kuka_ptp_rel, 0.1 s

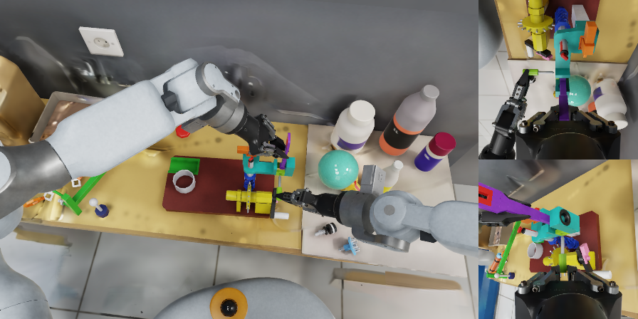R joints 70 11 -145 127 141 1 6, 389 -176 151, 53 55 -65, -19 -67 -72, 12. L joints -28 -76 72 -76 122 -24 -50, 459 -199 234, -17 -63 -76, 96 -29 2, 16. Camera 84 -4 991, 45 -10 -89, -23 -97 0

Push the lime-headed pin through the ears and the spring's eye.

R: GRIP(0.0)
L: PTP_REL {A1 0.04, A2 0.05, A3 0.05, A4 0.01, A5 0.04, A6 0.07, A7 -0.02}
L: GRIP(0.0)
